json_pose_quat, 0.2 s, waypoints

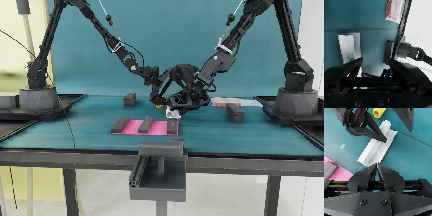R 8 -64 20, 63 35 -69, 51 -86 2, 0. L 85 -59 62, 13 -82 -55, 9 -54 83, 66. Camera -936 -62 265, 97 7 -23, 7 -100 0
{"right": {"position": [0.008, -0.064, 0.020], "rotation": [0.094, -0.887, -0.245, -0.381], "gripper": 0.000}, "left": {"position": [0.085, -0.059, 0.062], "rotation": [0.473, 0.878, 0.070, 0.036], "gripper": 0.066}}

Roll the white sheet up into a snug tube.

{"right": {"position": [0.017, -0.081, 0.025], "rotation": [0.141, -0.851, -0.315, -0.397]}, "left": {"position": [0.085, -0.056, 0.055], "rotation": [0.458, 0.885, 0.068, 0.039], "gripper": 0.067}}
